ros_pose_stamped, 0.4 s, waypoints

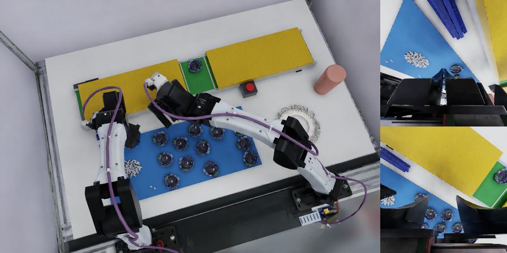R 408 121 91, 55 35 -76, 54 -84 0, 76. L 335 262 64, 11 6 -99, 80 -60 5, 2. Camera 44 151 1052, 28 -8 -96, -27 -96 0
right_pose: {position: {x: 0.4076, y: 0.1209, z: 0.0910}, orientation: {x: -0.900, y: -0.264, z: -0.333, w: 0.097}}
right_gripper: {position: 0.0764}
left_pose: {position: {x: 0.3355, y: 0.2624, z: 0.0642}, orientation: {x: -0.892, y: -0.448, z: -0.060, w: 0.001}}
left_gripper: {position: 0.0022}

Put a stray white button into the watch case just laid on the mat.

right_pose: {position: {x: 0.4990, y: 0.0389, z: 0.1141}, orientation: {x: -0.881, y: -0.288, z: -0.355, w: 0.123}}
right_gripper: {position: 0.0765}
left_pose: {position: {x: 0.3448, y: 0.2202, z: 0.0844}, orientation: {x: -0.970, y: -0.132, z: -0.203, w: 0.002}}
left_gripper: {position: 0.0000}
